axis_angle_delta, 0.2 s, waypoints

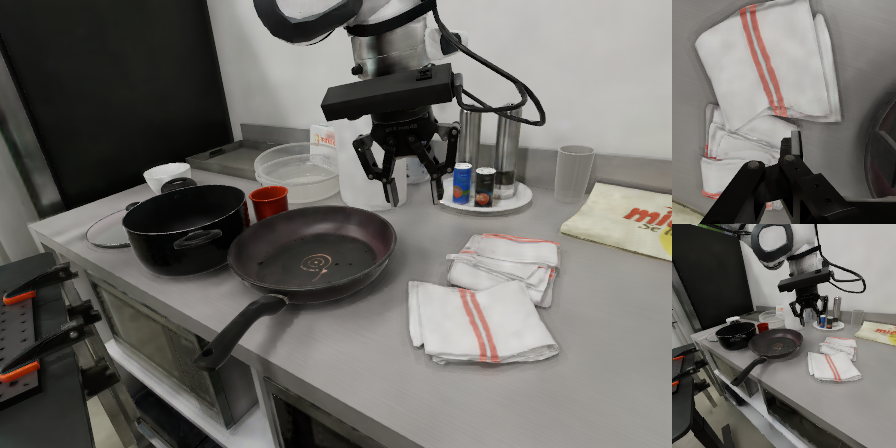R 630 -318 189, 12 -8 -99, -54 83 -13, 54. Camera 261 -674 408, 50 75 -44, 80 -59 -9

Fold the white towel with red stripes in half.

position: 2.6 -3.5 -2.0; rotation: -0.56 -0.15 0.81 5.4; gripper: 5.5
